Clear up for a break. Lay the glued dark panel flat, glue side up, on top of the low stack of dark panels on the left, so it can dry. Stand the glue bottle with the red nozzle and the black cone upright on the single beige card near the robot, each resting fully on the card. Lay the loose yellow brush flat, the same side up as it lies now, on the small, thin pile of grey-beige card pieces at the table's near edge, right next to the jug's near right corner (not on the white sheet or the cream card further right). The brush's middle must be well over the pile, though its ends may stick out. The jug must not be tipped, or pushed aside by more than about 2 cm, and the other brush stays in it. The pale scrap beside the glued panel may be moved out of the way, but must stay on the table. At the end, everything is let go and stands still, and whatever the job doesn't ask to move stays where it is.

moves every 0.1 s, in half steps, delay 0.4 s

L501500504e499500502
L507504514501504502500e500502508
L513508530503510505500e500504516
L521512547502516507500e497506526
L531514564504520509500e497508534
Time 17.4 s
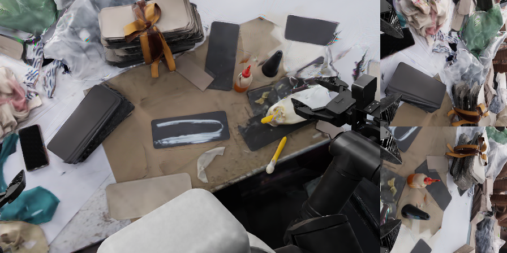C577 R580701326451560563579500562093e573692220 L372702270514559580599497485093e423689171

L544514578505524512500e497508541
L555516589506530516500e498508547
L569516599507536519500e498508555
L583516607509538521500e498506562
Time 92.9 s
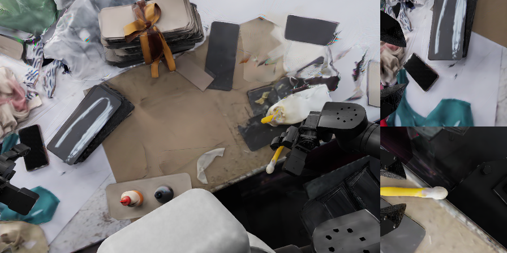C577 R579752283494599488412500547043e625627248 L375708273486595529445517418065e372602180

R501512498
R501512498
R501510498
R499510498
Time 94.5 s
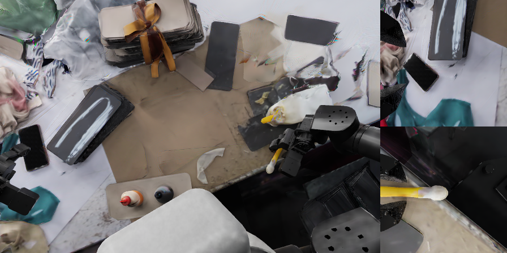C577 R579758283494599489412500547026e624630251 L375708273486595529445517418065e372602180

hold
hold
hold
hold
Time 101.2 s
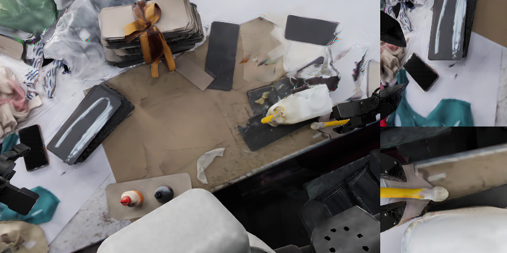C577 R631755310487599497482501598034e622633254 L375708273486595529445517418065e372602180

R511416482
R510430486
R509442490
R503468495
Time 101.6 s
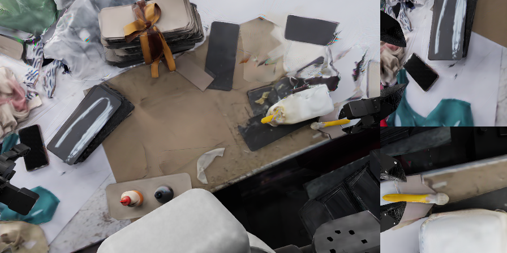C577 R633742307487599496482501598034e626625246 L375708273486595529445517418065e372602180

R502488501
hold
hold
hold
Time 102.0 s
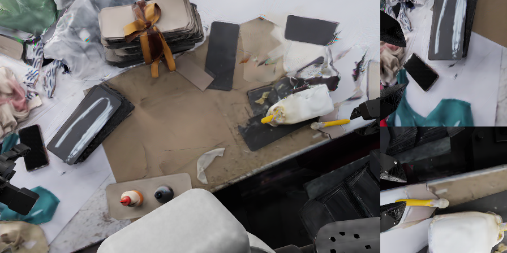C577 R635729304487599497482501598034e629618238 L375708273486595529445517418065e372602180

hold
hold
hold
hold
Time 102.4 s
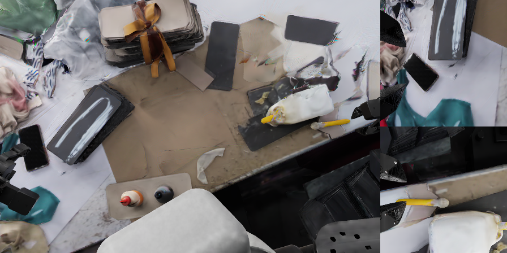C577 R635729304487599497482501598034e629617238 L375708273486595529445517418065e372602180

hold
hold
hold
hold
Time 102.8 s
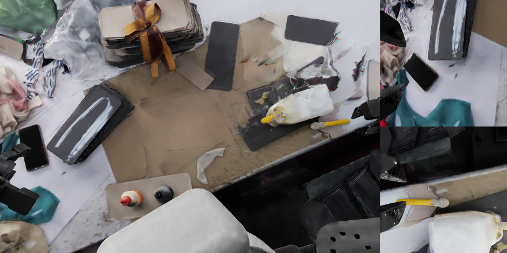C577 R635729304487599497482501598034e629617238 L375708273486595529445517418065e372602180

hold
hold
hold
hold
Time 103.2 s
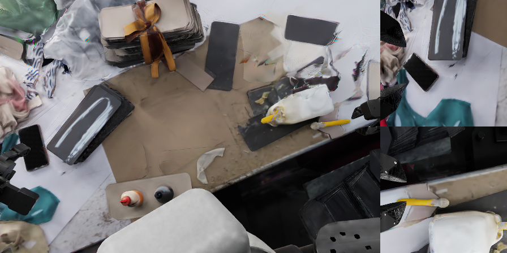C577 R635729304487599497482501598034e629617238 L375708273486595529445517418065e372602180

hold
hold
hold
hold
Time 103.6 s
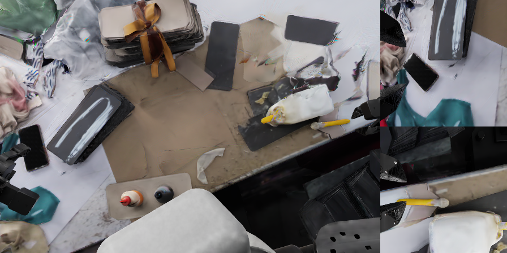C577 R635729304487599497482501598034e629617238 L375708273486595529445517418065e372602180

done
